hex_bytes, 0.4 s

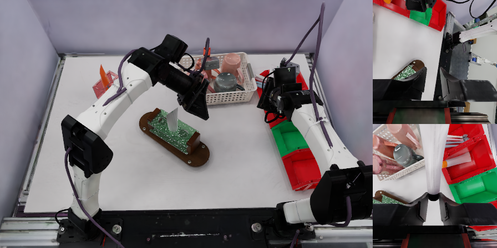R 269 767 535, 6 75 66, 95 16 -27, 27. L 53 683 453, 82 55 -19, 18 -55 -82, 41. Camera 946, 0 86 52, 100 0 0

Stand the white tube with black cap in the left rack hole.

69464C72B8CA95E5EBFFF7F97FE8057F78017F38C2
